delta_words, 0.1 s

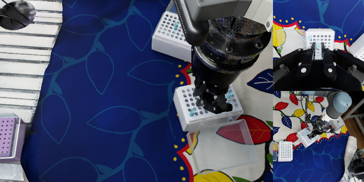R 124 476 230, 0 100 0, -21 0 98, 17. Camera 564, 0 89 45, 100 0 0

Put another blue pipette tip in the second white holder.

R down 10 tipaway 0 open 1
